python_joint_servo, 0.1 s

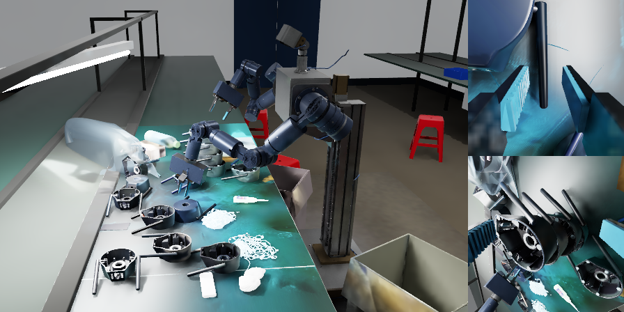R joints 132 -48 83 135 68 -115 -59, 332 -454 292, 52 25 -82, -77 -28 -58, 92. L joints -127 -116 132 -60 -3 88 -109, 527 78 79, 24 -13 -96, 83 -49 27, 28. Camera 490 1835 884, -10 -93 -34, -99 11 0
right.servo_j([2.308, -0.840, 1.447, 2.359, 1.178, -2.012, -1.034])
right.gripper.move(0.092)
left.servo_j([-2.215, -2.032, 2.312, -1.043, -0.052, 1.541, -1.907])
left.gripper.move(0.028)

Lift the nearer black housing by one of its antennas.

right.servo_j([2.308, -0.842, 1.451, 2.355, 1.182, -2.011, -0.593])
left.servo_j([-2.211, -2.034, 2.318, -1.014, -0.050, 1.512, -1.907])
